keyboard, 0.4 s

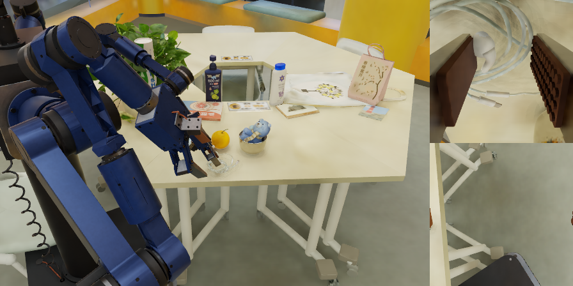R -22 420 551, 50 83 27, -8 35 -93, 75. L 0 761 991, 47 88 9, -17 -1 99, 32. Camera 802, 0 57 82, 100 0 0

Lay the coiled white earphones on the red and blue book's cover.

L> a32 r75 w35 e6 x11
